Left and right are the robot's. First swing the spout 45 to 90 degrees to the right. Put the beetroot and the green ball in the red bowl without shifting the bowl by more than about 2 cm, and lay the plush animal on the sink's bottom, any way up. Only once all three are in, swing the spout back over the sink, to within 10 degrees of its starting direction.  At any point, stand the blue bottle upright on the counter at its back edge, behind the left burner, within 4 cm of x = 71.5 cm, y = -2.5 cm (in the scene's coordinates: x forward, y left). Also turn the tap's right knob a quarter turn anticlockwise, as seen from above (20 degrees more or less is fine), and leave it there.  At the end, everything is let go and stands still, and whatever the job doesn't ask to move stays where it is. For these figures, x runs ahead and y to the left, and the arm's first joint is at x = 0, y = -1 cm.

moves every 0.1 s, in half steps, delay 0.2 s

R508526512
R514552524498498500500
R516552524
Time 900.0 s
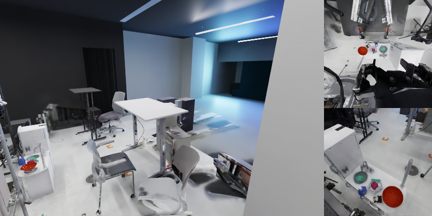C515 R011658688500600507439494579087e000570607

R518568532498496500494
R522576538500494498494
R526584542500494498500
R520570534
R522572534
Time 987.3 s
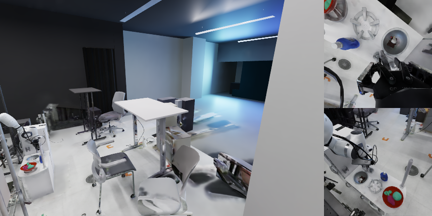C515 R048795735498600500409498542052e000649672

R470478500498564496500
R472478502498564496500
R474478504498562496500
R476480504500560496500
R482480502500550496500
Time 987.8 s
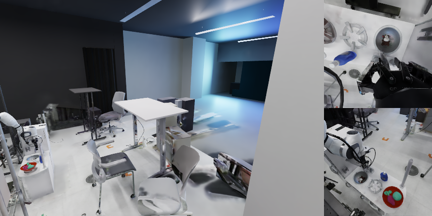C515 R042795738498600499429499571052e000648676

R486480498500542496500
R502456484500532496500
R514434474502526496500
R524402466510532496491
R526380464516540496491
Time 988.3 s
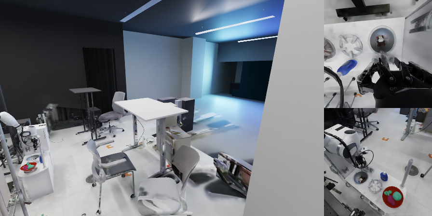C515 R040794740498600500448499585052e000646678

R539398448520546498475
R549426434522548500482
R543456432520542500485
R541496432520542500482
R537526438522542500487
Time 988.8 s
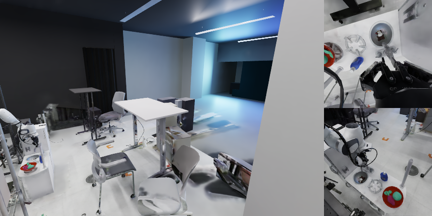C515 R049780736501600510466491594027e000635674

R526532452520536500490
R514554466520534498493
R504572476520536498494
R496572484518534496500
R494582488518536496494
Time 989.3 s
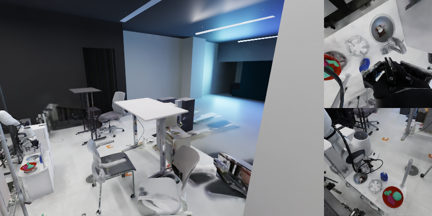C515 R056785727503598521487480597008e000638665

R498588492520538496494
R504578496518534496494
R510584504514526496500
R514588512508518496500
R516578518504512496500
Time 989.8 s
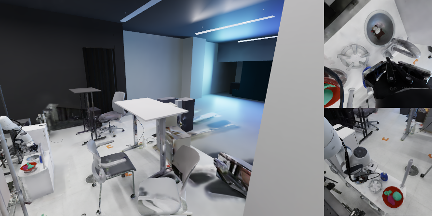C515 R053800726507595530505470595000e001650661

R530564528502508494500
R542552534502508496500
R550532532500506496500
R554520525500506498500
R552512521498506498500
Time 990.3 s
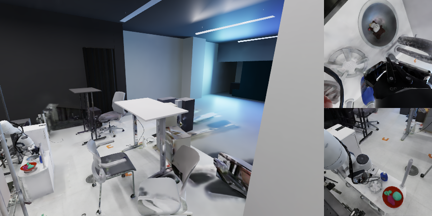C515 R056812729509594533508466594000e000665661

R548508520498506498500
R542508524498506498500
R536508532498504498500
R526508532
R520508532
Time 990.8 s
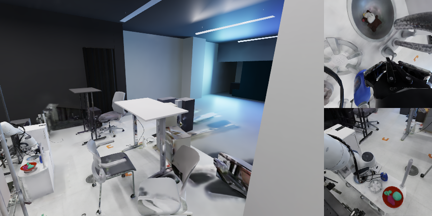C515 R064813733509594534509466593000e000672662

R510494516496504498500
R504478502496504498500
R494446482494502500514
R488416464490500500510
R473386446482494502534
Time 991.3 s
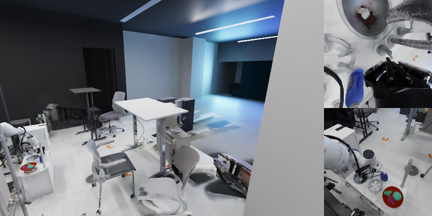C515 R067812737510594534509465593001e000675664

R457364428472488504525
R443352413466484506540
R445384419470488506540
R435382413470488508534
R435384409468490508540
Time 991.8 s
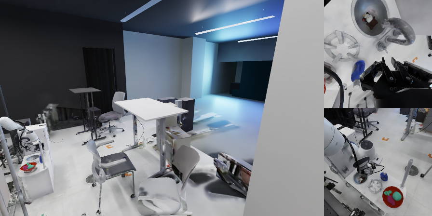C515 R066796735508596527502472596034e000656666

R433378405466488506540
R447400421472492504531
R457426438480498504522
R468456450488504502514
R478476456490506502505
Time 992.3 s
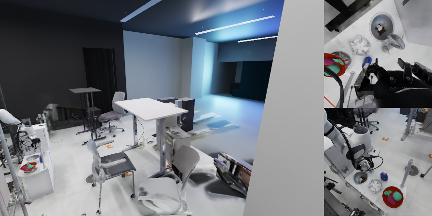C515 R059779727503599514493486599078e000634669

R484486462492506500500
R488486468494506500500
R490484476496504500500
R490486486
R494490492
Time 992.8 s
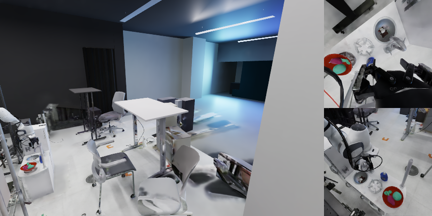C515 R056777722502599511494490599087e000629670

R496496496
hold
R502506502
R504506504
R506506504
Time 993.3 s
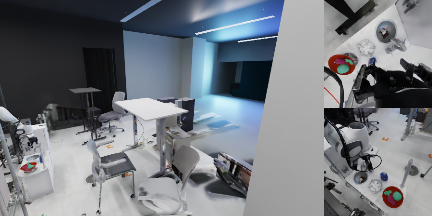C515 R055774721502600510495491599087e000625669

R506506504
R506506504
R506506504
R506506504
R506506504
R504506504
R504506504
R504504504
R504502504
R502500504
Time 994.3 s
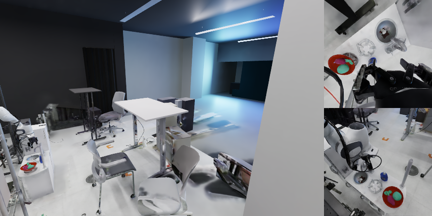C515 R055775720503600510495491599087e000626669

hold
hold
hold
hold
hold
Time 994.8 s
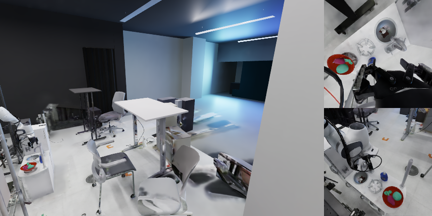C515 R056775721503599510495490599087e000626670

hold
hold
hold
hold
hold
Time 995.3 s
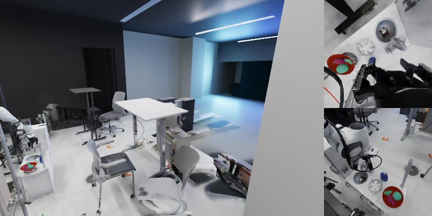C515 R056775721503599510495490599087e000626670

hold
hold
hold
hold
hold
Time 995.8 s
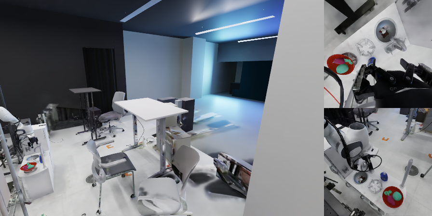C515 R055775721503599510495490599087e000626670

done
